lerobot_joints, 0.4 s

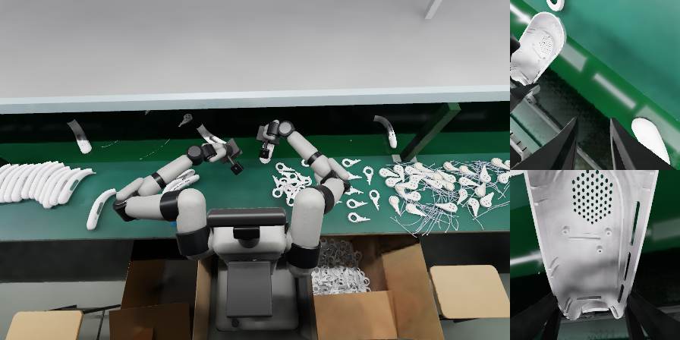R joints -37 28 -38 -95 -66 -34 -80, 541 -87 108, 34 -10 -93, 28 96 0, 50. L joints -31 60 -44 -126 -44 -14 -49, 441 62 151, 36 -45 -82, -34 76 -56, 26. Camera -189 -28 1194, 46 1 -89, -1 -100 -2
{"right_j1.pos": -36.9, "right_j2.pos": 28.5, "right_j3.pos": -38.5, "right_j4.pos": -95.5, "right_j5.pos": -66.3, "right_j6.pos": -34.3, "right_j7.pos": -80.2, "right_grip.pos": 55, "left_j1.pos": -30.7, "left_j2.pos": 60.3, "left_j3.pos": -43.5, "left_j4.pos": -126.3, "left_j5.pos": -44.1, "left_j6.pos": -13.9, "left_j7.pos": -48.5, "left_grip.pos": 29}

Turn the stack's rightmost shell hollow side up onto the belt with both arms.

{"right_j1.pos": -41.8, "right_j2.pos": 6.5, "right_j3.pos": -32.9, "right_j4.pos": -63.3, "right_j5.pos": -82.5, "right_j6.pos": -28.9, "right_j7.pos": -78.5, "right_grip.pos": 9, "left_j1.pos": -34.1, "left_j2.pos": 49.3, "left_j3.pos": -44.7, "left_j4.pos": -116.8, "left_j5.pos": -48.9, "left_j6.pos": -4.6, "left_j7.pos": -64.6, "left_grip.pos": 30}
